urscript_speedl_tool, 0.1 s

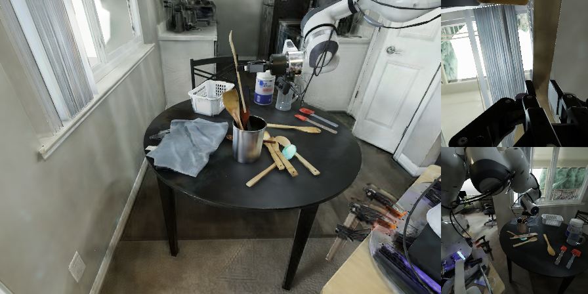R 76 246 889, -100 9 0, -2 -14 -99, 21. Camera 616, 1 56 83, 100 -1 0

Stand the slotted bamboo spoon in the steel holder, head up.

speedl(in_tool([0.000, 0.000, 0.000, 0.05, 0.05, 0.01]), a=5)
rq_move(255)
